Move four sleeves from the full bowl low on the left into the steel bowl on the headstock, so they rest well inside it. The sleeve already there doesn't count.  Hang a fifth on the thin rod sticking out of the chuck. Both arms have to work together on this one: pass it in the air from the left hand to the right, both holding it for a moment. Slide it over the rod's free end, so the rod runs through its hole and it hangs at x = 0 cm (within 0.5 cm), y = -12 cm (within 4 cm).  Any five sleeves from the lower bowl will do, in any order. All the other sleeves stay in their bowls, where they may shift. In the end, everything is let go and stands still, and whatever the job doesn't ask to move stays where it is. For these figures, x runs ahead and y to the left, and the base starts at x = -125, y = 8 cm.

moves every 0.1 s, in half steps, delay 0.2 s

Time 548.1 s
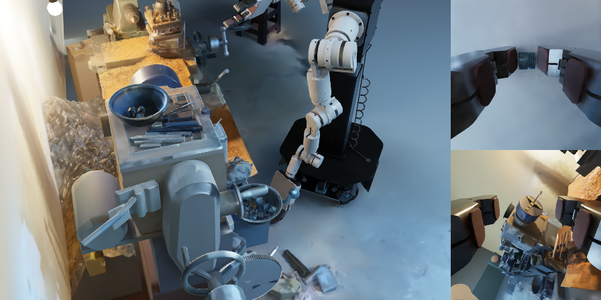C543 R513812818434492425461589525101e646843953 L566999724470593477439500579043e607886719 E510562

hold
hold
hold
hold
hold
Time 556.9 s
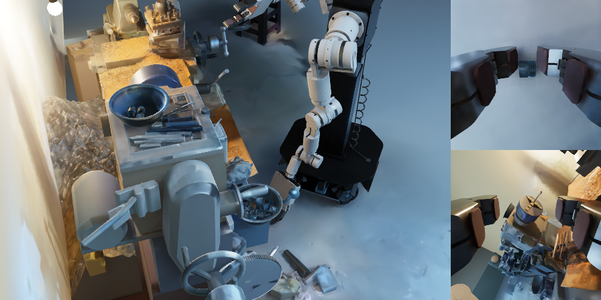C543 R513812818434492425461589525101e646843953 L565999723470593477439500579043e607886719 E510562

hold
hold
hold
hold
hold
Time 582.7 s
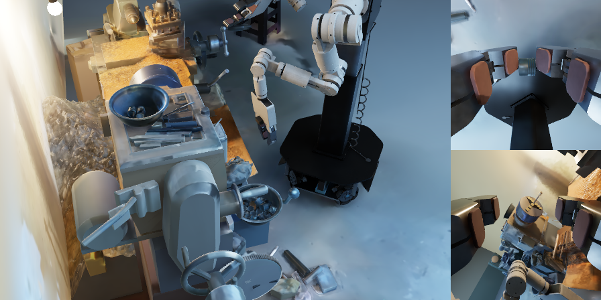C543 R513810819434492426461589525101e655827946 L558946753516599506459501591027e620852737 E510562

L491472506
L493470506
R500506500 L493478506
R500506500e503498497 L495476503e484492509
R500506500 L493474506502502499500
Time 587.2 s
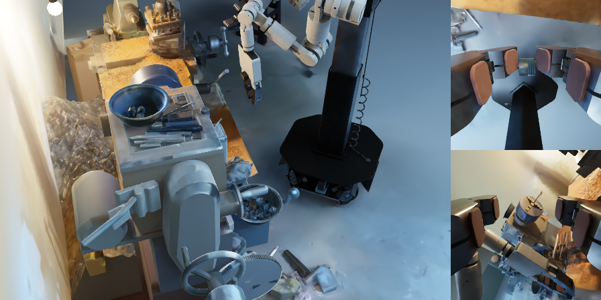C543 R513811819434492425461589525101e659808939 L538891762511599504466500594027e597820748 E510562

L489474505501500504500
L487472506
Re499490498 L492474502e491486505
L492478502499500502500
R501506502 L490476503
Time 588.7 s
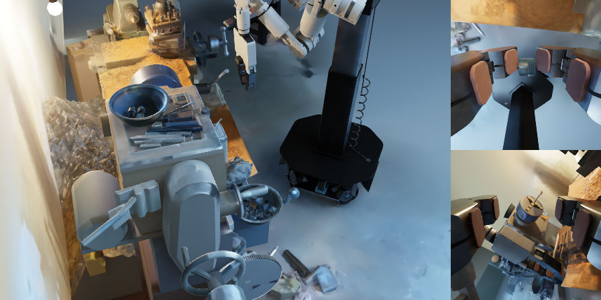C543 R513811819434492425461589525101e659806938 L530872765508600502467500594027e585812754 E510562

L490478503
L488474503499500502500
L489472505
L491478505
L489478505501500502500
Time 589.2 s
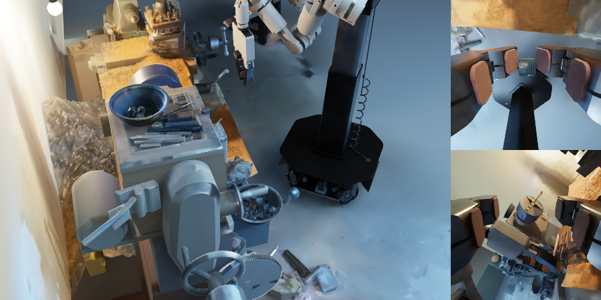C543 R513811819434492425461589525101e659806938 L528866766506600502468500595027e581810755 E510562

L489474505499502502500
L489472505
L488478503e476496488
L488478503501500502500e475498484
L487474499
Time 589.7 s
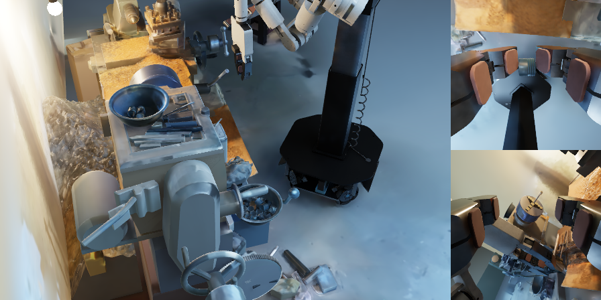C543 R513811819434492425461589525101e659806938 L525860768505600502469500595027e577807757 E510562

L489472505499500504500
L489478505
L491478505e475492490
L490476503e470490489
L486474502501502502500
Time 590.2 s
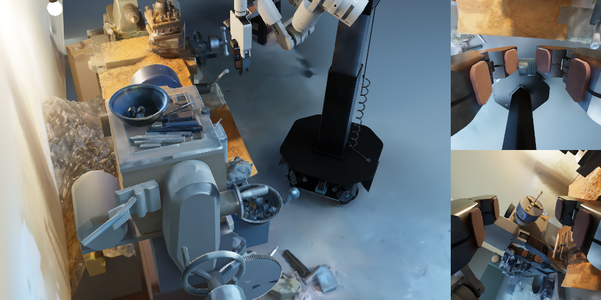C543 R513811819434492425461589525101e659806938 L523854769503600501469500595027e572805757 E510562

L488476503
L489476505
L489476505499502502500
L489474505
L491478505e478488494
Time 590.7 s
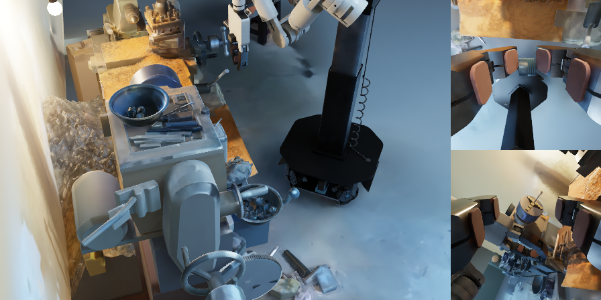C543 R513811819434492425461589525101e659806938 L520847770502600501470499595027e566801757 E510562

L491476505e475488492
L488474501499500502500
L486474504
L490478503
L494488502
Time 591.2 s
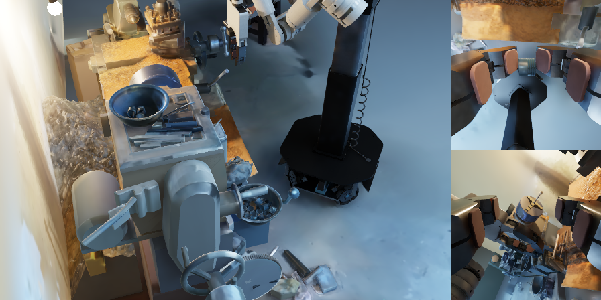C543 R513811819434492425461589525101e659806938 L517841771500600500470500596027e562798757 E510562

L498496501
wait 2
B500502505
B501505511
B501507516
B502509518
B502509521
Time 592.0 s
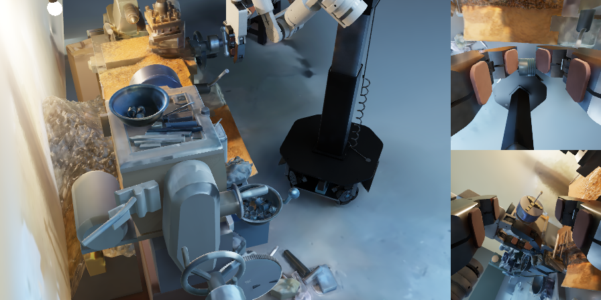C543 R513811818434492425461589525101e658806937 L516839770500600501470500595027e560796757 E510562

B502510522
B502510523
B502510523
B502510523
B501509523
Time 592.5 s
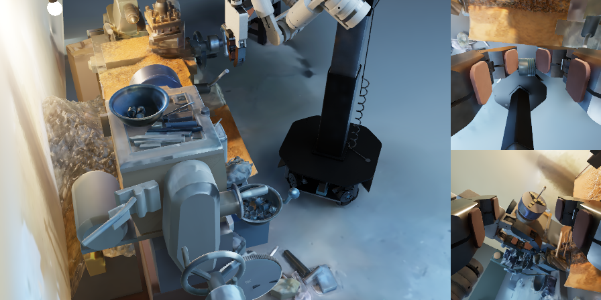C543 R511811810437492422460589523101e651806935 L516839762500600501466500594027e560796751 E510562

B501509524
B501509524
B502510523
B502510523
B502510523
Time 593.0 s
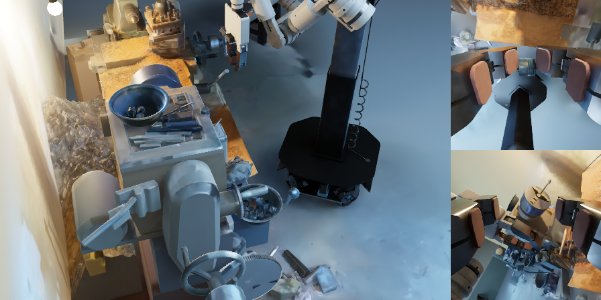C543 R509811800441492419459589521101e643806933 L517839754500600501461500592027e561796744 E510562

B502510523
B502509524
B502509524
B502509524
B502510524
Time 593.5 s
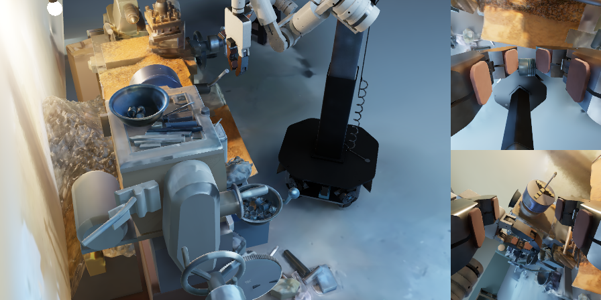C543 R508811790446492416458589519101e634806929 L517839744500600501457500590027e563796737 E510562

B502510523
B502510523
B502510523
B502509523
B502509523
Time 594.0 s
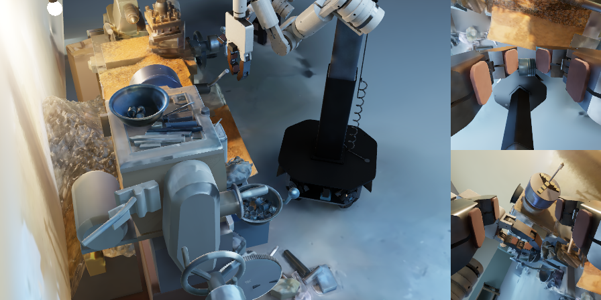C543 R507811781450492414457589517101e626806926 L519839735500600501452500588027e564796730 E510562

B502509524
B502510524
B502510524
B502510523
B502510523
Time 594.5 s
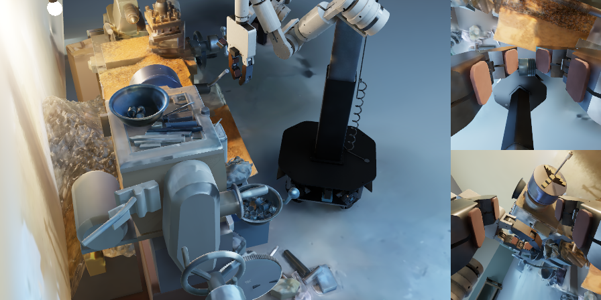C543 R506811772454492412456589515101e619806922 L520839726500600501448500585027e566796724 E510562

B502509523
B502509523
B502509523
B502510524
B502510524
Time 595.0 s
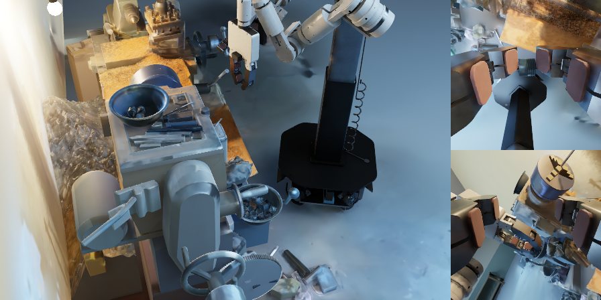C543 R506811763458492410456589513101e612806918 L522839718500600501444500583027e568796718 E510562

B502510524
B502510523
B502509523
B502509523
B502509523
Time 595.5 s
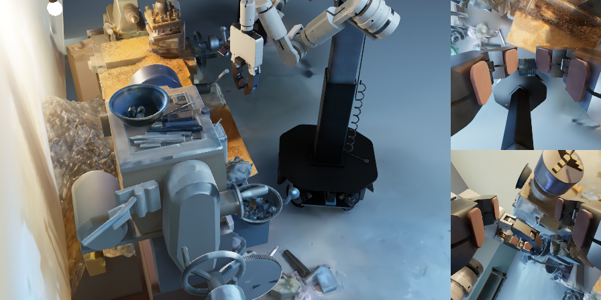C543 R506811753463492408455589510101e604806913 L525839709500600501440500580027e571796711 E510562

B502509524
B502510524
B502510524
B502510524
B502510523
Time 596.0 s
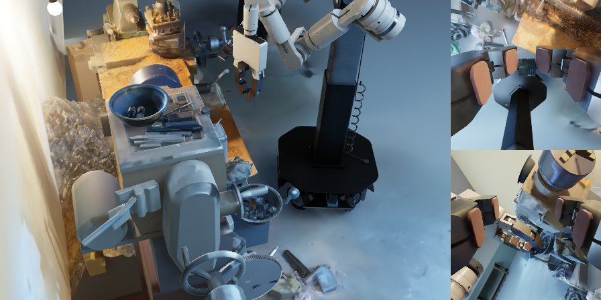C543 R507811743467492406455589508101e597806909 L528839701500600501436500577027e574796705 E510562

B503509523
B503509523
B503509523
B502509523
B502510524
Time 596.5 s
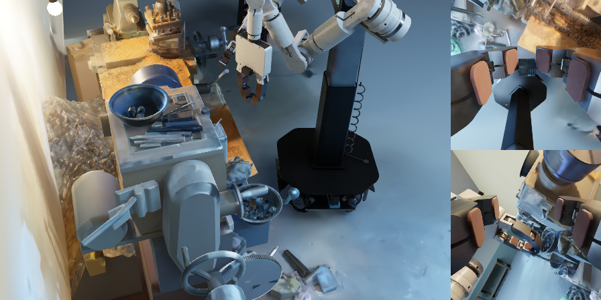C543 R508811734472492404454589506101e590806903 L531839692500600501433500574027e577796699 E510562

B502510524
B502510523
B502509523
B502509523
B502509523
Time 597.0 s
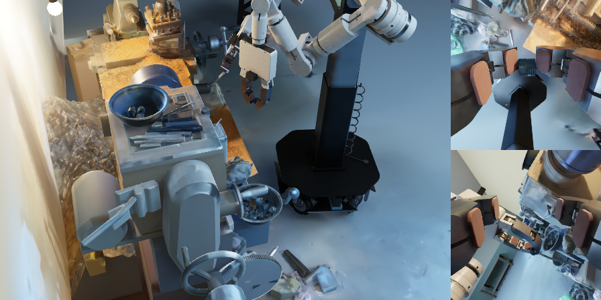C543 R510811725476492403454589504101e584806898 L535839684500600501429500571027e580796693 E510562

B503509524
B503510524
B503510524
B502510523
B502509523
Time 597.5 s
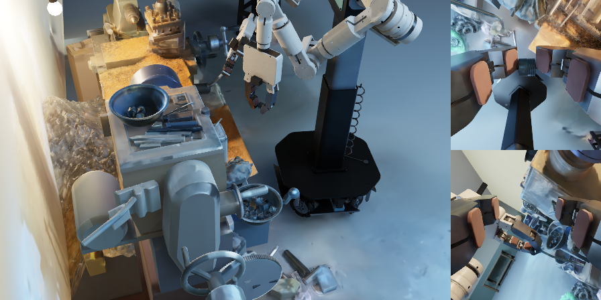C543 R512811716481492402454589501101e577806892 L539839676500600501426500567027e584796687 E510562

B502509523
B502509523
B503509523
B503510524
B503510524
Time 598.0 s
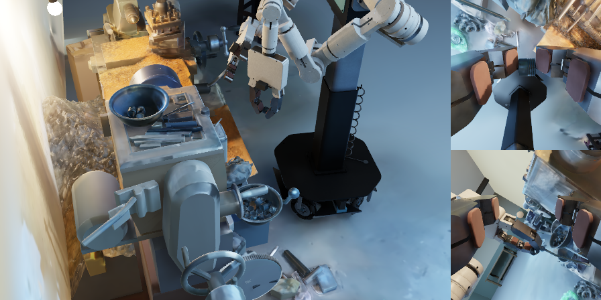C543 R515811707486492401454589499101e572806886 L544839669500600501423500564027e588796681 E510562

B502510523
B502509523
B502509523
B503509524
B503509524
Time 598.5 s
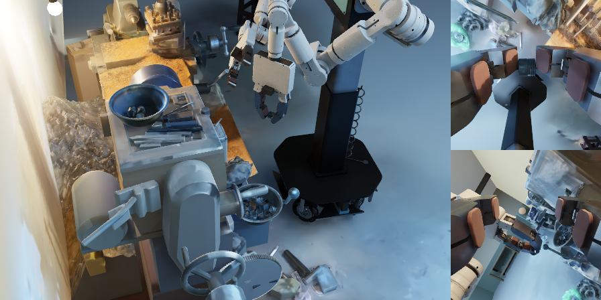C543 R518811699490492401454589497101e566806880 L548839662500600501420500560027e591796676 E510562

B503509524
B502509523
B502509523
B502510523
B503510523
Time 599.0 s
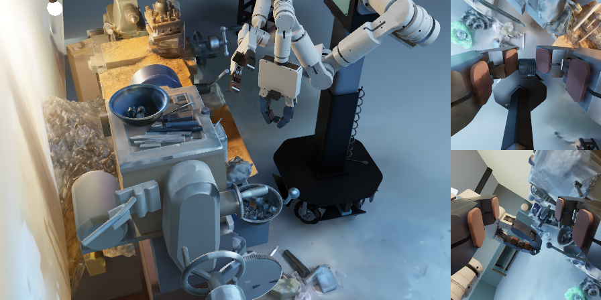C543 R522811689495492400454589495101e560806873 L554839654500600501417500556027e596796671 E510562

B502507518
B502505512
B501502508
hold
hold
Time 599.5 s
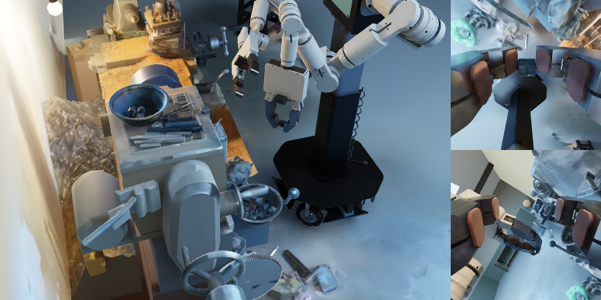C543 R525811682499492400454589493101e557806868 L558839648500600501415500553027e600796667 E510562

hold
hold
hold
hold
E450365
E450365
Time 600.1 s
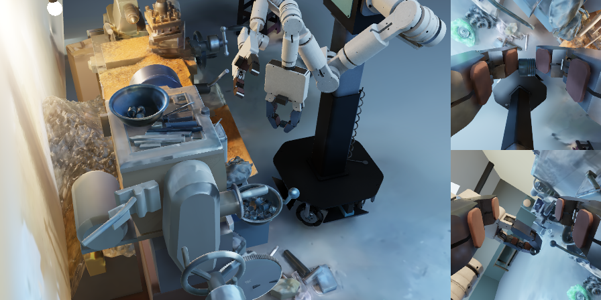C543 R525811682499492400454589493101e556806867 L558839648500600501415500552027e600796667 E509559

E481408
E499473
hold
hold
L496500501500502500500e501500498
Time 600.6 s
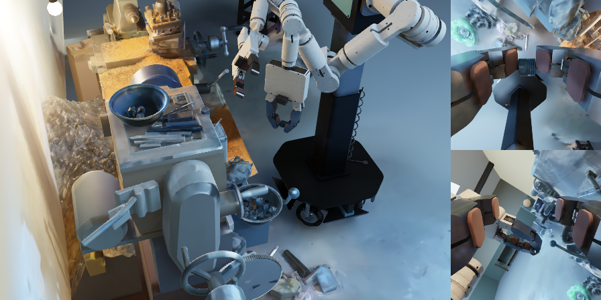C543 R525811682499492400454589493101e556806867 L558839648500600501415500552027e600796666 E500535

L487502500503504503500e499500489
L477504501508504502500e499498477
L466504503512506503500e496494465
L459500505515506505500e494490457
L454496509521506506500e494488448
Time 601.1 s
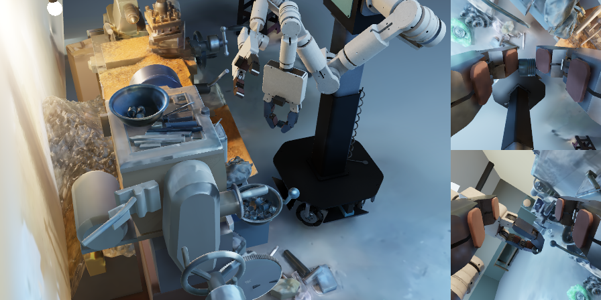C543 R525811682499492400454589493101e556806867 L555840649499600505417496555027e600796663 E500535

L451488517524506509500e495486444
L450478521528506510500e497484441
L451468525530504511500e497480441
L452456528530502511500e498478443
L456444531532504512500e498476443
